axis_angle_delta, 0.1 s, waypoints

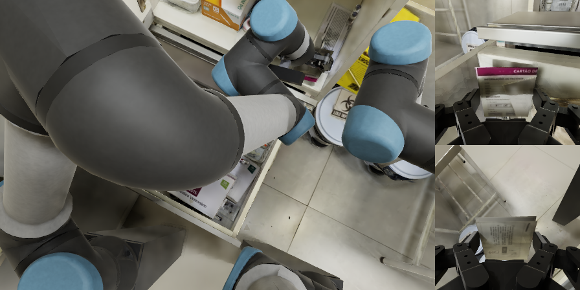R 354 -336 127, -26 -44 -86, -47 84 -29, 71. L 575 -168 34, 23 -46 -86, 31 87 -38, 71. Camera 151 2 758, 23 4 -97, 17 -99 0

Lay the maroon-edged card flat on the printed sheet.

right position: 0.1 -0.1 0.1; rotation: -0.93 -0.37 -0.01 0.3; gripper: 6.0
left position: 0.2 -0.3 -0.3; rotation: -0.29 -0.91 0.29 0.4; gripper: 6.0
